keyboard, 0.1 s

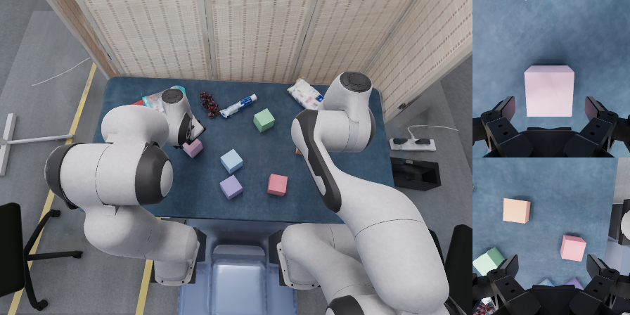R 266 797 361, 0 100 0, -3 0 -100, 85. L -200 1020 472, 0 100 -1, -67 -1 -74, 85. Camera 1123, 0 93 36, 100 0 0

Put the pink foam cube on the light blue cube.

L> f9 w1
